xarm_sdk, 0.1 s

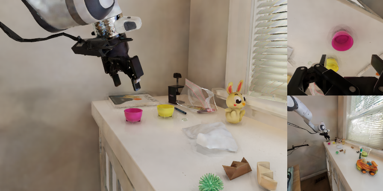R 659 250 110, 34 5 -94, -7 100 2, 87. Camera 217 -352 238, 63 75 -20, 77 -64 0
arm.set_servo_cartesian([659.4, 250.4, 109.8, 178.6, 20.2, -176.4])
arm.set_gripper_position(845)

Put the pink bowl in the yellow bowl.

arm.set_servo_cartesian([688.4, 271.9, 94.3, 179.4, 22.3, -176.1])
